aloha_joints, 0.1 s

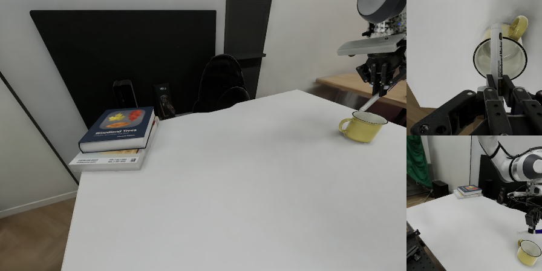R joints 20 34 -45 -111 7 127 72, 523 -268 181, -24 -23 -94, 97 -16 -21, 15. Camera 298 447 377, 75 -33 -58, -42 -91 -2
[0.348, 0.587, -0.779, -1.934, 0.119, 2.220, 1.264, 0.17]

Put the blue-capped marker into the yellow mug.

[0.427, 0.618, -0.909, -2.025, 0.113, 2.366, 1.606, 0.00]
